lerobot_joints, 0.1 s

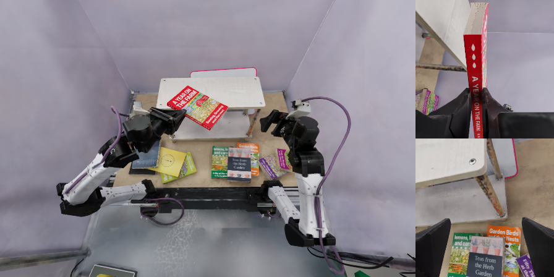R joints 3 41 68 -43 -3 16, 239 -273 362, 95 10 -30, 2 -96 -27, 88. L joints -57 54 80 -37 -33 -91, 214 95 455, 90 -40 -18, 13 -15 98, 13. Camera -176 -3 952, 49 1 -87, 0 -100 -1
{"right_j1.pos": 2.9, "right_j2.pos": 41.4, "right_j3.pos": 68.2, "right_j4.pos": -42.9, "right_j5.pos": -3.5, "right_j6.pos": 15.6, "right_grip.pos": 100, "left_j1.pos": -57.4, "left_j2.pos": 53.5, "left_j3.pos": 79.9, "left_j4.pos": -37.4, "left_j5.pos": -32.6, "left_j6.pos": -91.0, "left_grip.pos": 15}

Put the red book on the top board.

{"right_j1.pos": 2.9, "right_j2.pos": 41.4, "right_j3.pos": 68.2, "right_j4.pos": -42.9, "right_j5.pos": -3.5, "right_j6.pos": 15.6, "right_grip.pos": 100, "left_j1.pos": -53.4, "left_j2.pos": 59.5, "left_j3.pos": 83.9, "left_j4.pos": -38.6, "left_j5.pos": -43.3, "left_j6.pos": -96.8, "left_grip.pos": 0}
